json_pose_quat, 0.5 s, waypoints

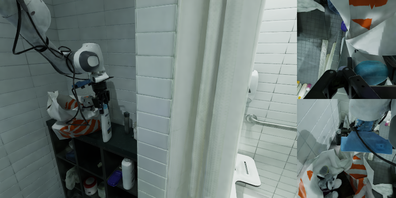R 594 -44 184, 1 -10 -100, 100 0 1, 50. Camera -66 -422 502, 93 19 -33, 20 -98 1
{"arm": {"position": [0.594, -0.044, 0.184], "rotation": [0.037, 0.707, 0.705, -0.032], "gripper": 0.050}}

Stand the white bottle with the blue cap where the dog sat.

{"arm": {"position": [0.593, -0.047, 0.183], "rotation": [0.039, 0.706, 0.706, -0.035], "gripper": 0.010}}
